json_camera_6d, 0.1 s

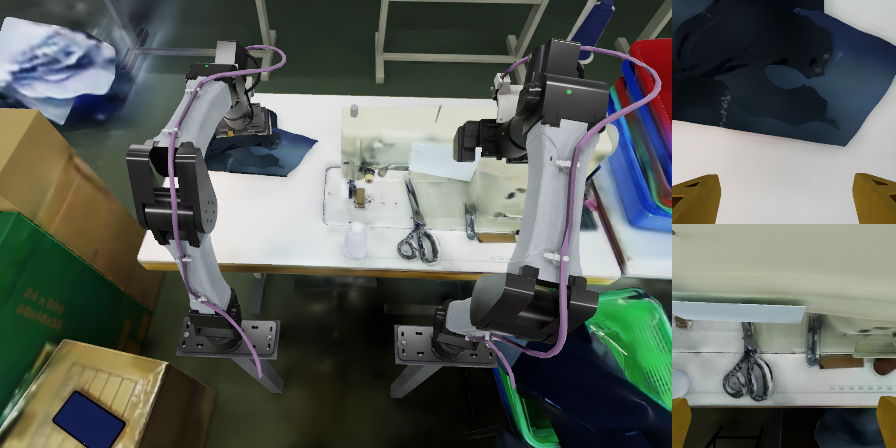R 279 -130 690, 1 4 100, 100 3 -2, 93. L -209 -221 899, -3 10 99, 100 -6 3, 63. Camera 838, 0 -50 -86
{"right": {"position": [0.279, -0.130, 0.690], "rotation": [0.029, -0.999, 0.040, 0.999, 0.029, -0.016], "gripper": 0.093}, "left": {"position": [-0.209, -0.221, 0.899], "rotation": [-0.064, -0.993, 0.101, 0.998, -0.061, 0.035], "gripper": 0.063}}

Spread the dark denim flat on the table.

{"right": {"position": [0.279, -0.130, 0.690], "rotation": [0.029, -0.999, 0.040, 0.999, 0.029, -0.016], "gripper": 0.093}, "left": {"position": [-0.197, -0.246, 0.927], "rotation": [-0.103, -0.993, 0.057, 0.994, -0.100, 0.054], "gripper": 0.057}}
